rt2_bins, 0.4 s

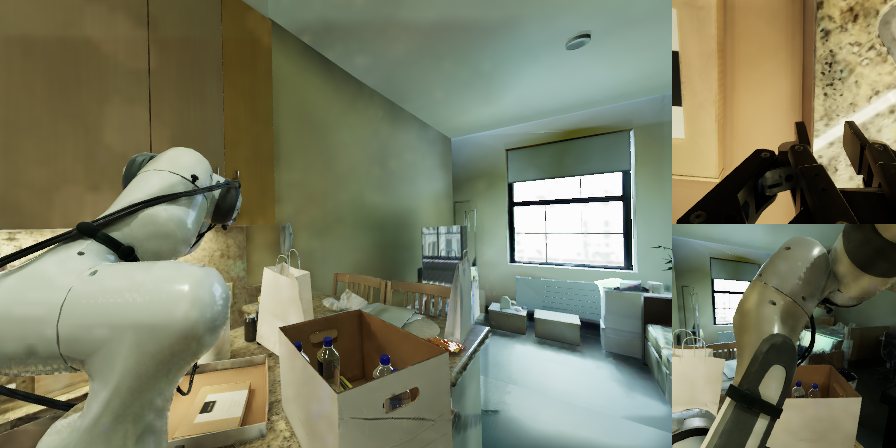R 234 560 101, 2 -4 -100, -79 62 -4, 32. Camera -80 -375 574, 80 60 0, 60 -80 -2

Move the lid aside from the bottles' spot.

0 128 128 128 128 128 128 163
